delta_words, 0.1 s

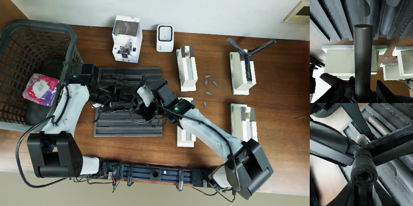R -66 749 205, -72 68 11, 53 45 72, 19. L -112 745 226, 70 71 -4, 5 1 100, 35. Camera 897, 1 95 30, 100 -1 0

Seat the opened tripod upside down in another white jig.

R up 2 near 1 tipaway 1 ccw 2 close 19 L left 1 tipaway 0 open 1
